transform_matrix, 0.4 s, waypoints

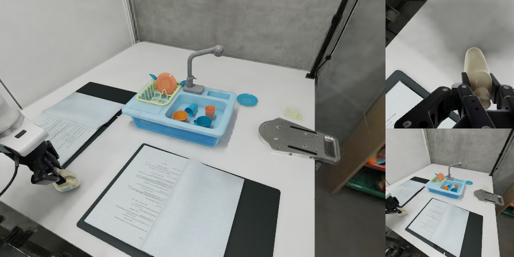R 373 106 67, 9 -9 -99, 71 71 0, 28. Camera 223 -369 559, 67 29 -69, 39 -92 0
matrix: -0.701 0.707 0.094 0.373 0.701 0.707 -0.093 0.106 -0.132 0.001 -0.991 0.067; gripper: 0.028

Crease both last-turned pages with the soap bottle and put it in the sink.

matrix: -0.937 0.296 0.183 0.505 0.294 0.955 -0.042 0.167 -0.187 0.014 -0.982 0.100; gripper: 0.000
